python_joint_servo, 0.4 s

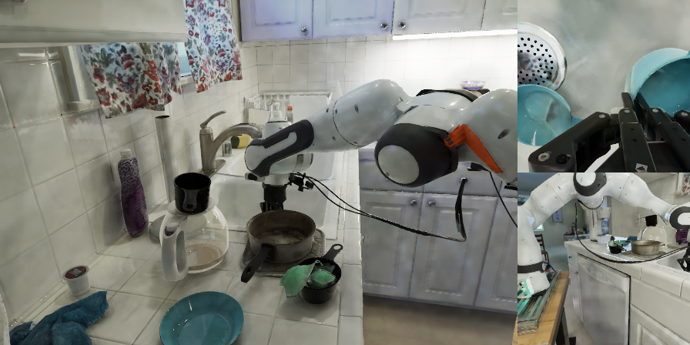R joints -1 57 -18 -65 24 118 -91, 749 -139 -84, 1 10 -99, -94 35 3, 3. Camera 161 569 464, 62 -70 -35, -76 -65 -5
arm.servo_j([-0.009, 0.992, -0.322, -1.140, 0.425, 2.064, -1.593])
arm.gripper.move(0.003)

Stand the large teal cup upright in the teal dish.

arm.servo_j([-0.037, 0.839, -0.356, -1.020, 0.368, 1.746, -1.480])
arm.gripper.move(0.000)
